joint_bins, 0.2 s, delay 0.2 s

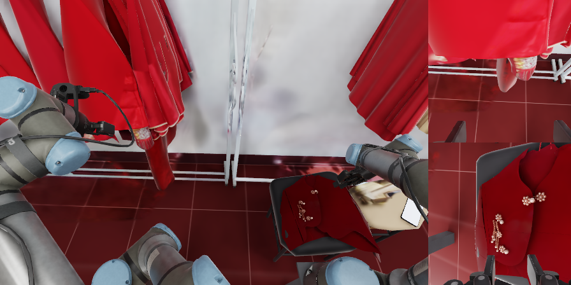R joints -111 -102 -121 -61 115 -29, 375 -507 214, -5 46 -89, 6 -88 -46, 37. L joints -45 -54 -109 -84 72 41, 378 408 588, 49 1 -87, 1 -100 -1, 88. Camera -80 36 1106, 62 1 -78, -1 -100 -2

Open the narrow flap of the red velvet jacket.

123 108 136 120 139 110 109 128 128 128 128 128 128 255
